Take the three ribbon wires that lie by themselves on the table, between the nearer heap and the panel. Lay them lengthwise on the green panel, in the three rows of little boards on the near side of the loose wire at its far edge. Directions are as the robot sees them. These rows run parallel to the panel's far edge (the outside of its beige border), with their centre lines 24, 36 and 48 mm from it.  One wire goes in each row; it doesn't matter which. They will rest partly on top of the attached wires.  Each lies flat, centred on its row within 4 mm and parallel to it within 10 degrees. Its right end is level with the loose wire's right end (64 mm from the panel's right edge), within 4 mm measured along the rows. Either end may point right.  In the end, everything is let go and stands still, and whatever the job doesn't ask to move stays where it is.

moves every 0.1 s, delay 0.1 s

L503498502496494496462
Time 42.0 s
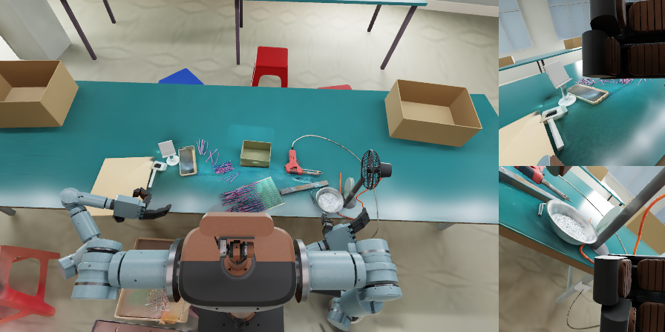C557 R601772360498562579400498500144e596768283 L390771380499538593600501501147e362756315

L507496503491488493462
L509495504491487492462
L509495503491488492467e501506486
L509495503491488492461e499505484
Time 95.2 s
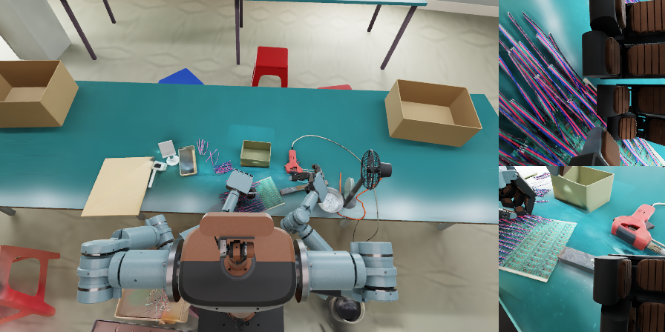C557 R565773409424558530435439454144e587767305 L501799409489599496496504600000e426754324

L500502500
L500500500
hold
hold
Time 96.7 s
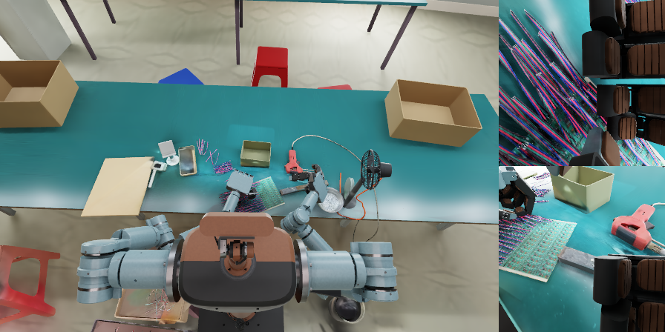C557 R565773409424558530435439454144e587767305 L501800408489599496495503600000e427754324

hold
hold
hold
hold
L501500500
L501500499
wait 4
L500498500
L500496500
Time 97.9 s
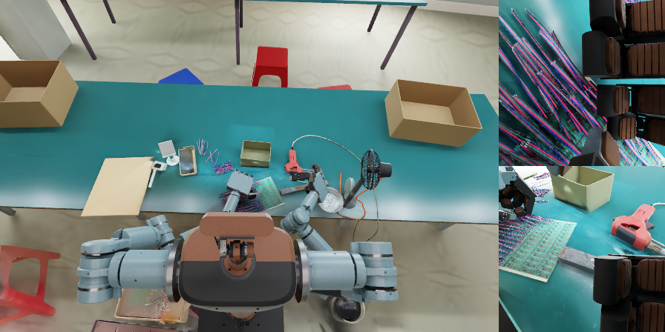C557 R565773409424558530435439454144e587767305 L502799408488599497495503600000e427754324

L500489500
L500483500
L501489500
hold
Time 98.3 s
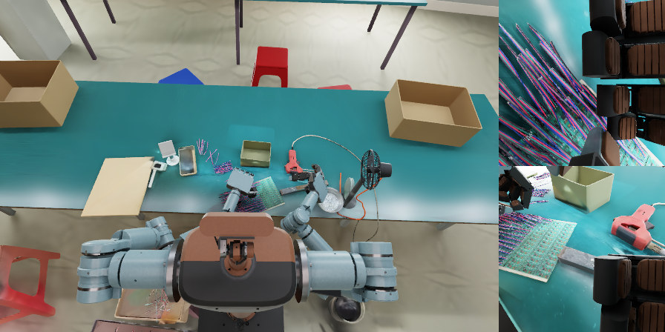C557 R565773409424558530435439454144e587767305 L502794408489599497495503600000e427754323

hold
hold
L496500504501500499500e494500505
L484500516502501497500e478498519
L468500528502502496500e460493533
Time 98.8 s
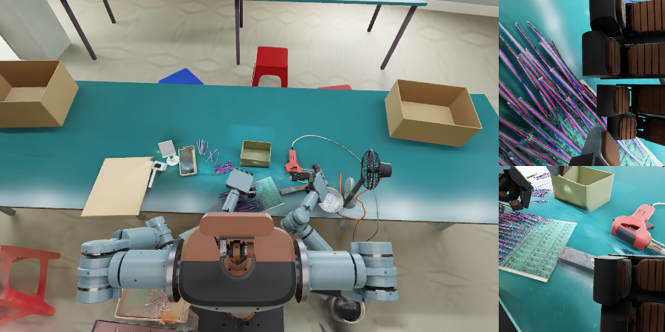C557 R565773409424558530435439454144e587767305 L500795409491600497496503600000e423754325

L454500535501501497500e451486539
L449500535501500499500e453482534
L462498526e468485522
L484497512e488493509
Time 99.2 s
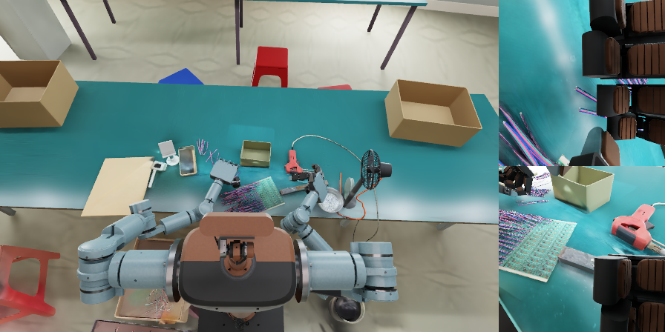C557 R565773409424558530435439454144e587767305 L483795422496600498496502600000e407750338

L497499503
hold
hold
hold
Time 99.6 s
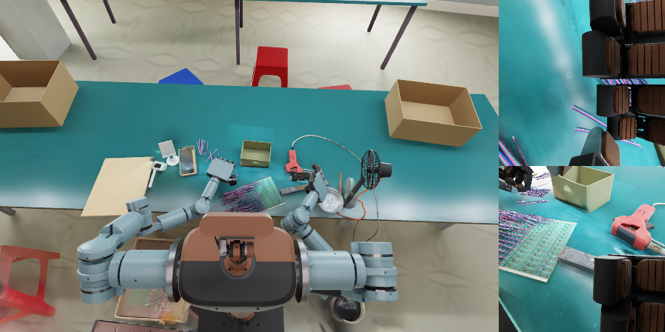C557 R565773409424558530435439454144e587767305 L480795424495600498496502600000e404748340

hold
L495502496
L491503493
L493503495
L494505495
L493506494
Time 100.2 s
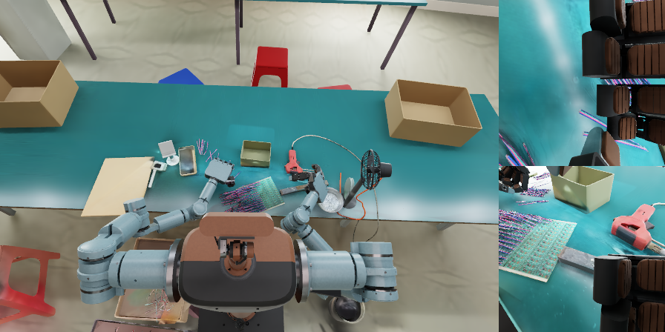C557 R565773409424558530435439454144e587767305 L478796422496600498496501600000e401749339

L494508495
L495509497
L497510498
L498510499
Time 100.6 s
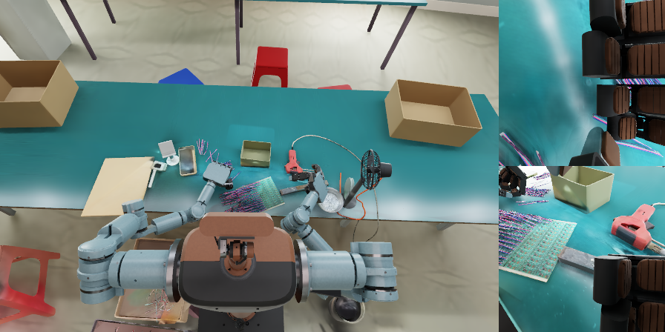C557 R565773409424558530435439454144e587767305 L475800420496600498496501600000e399750338

L499508500
L500504500
L500503500
L500503500
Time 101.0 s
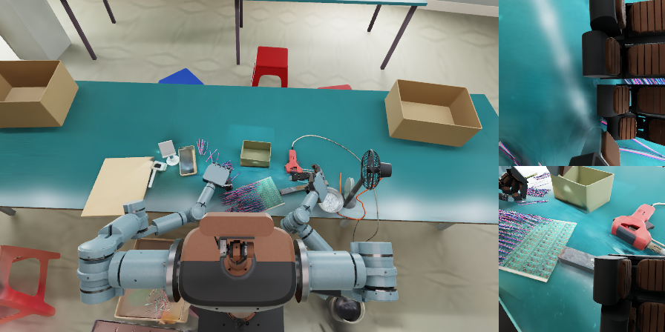C557 R565773409424558530435439454144e587767305 L475802420496600499496501600000e400750338

L500503500
L500503500
L500503500
L500503500
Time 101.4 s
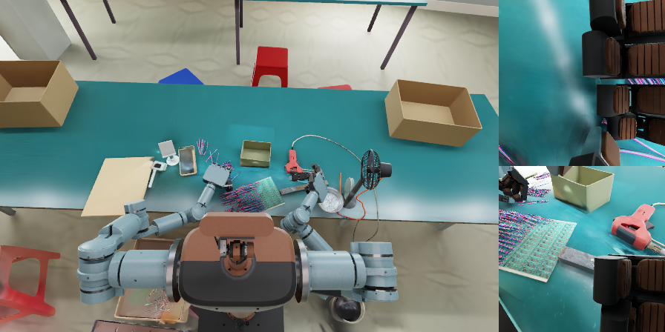C557 R565773409424558530435439454144e587767305 L475803420496600499496501600000e400750338

L500502500
L499502500
hold
hold
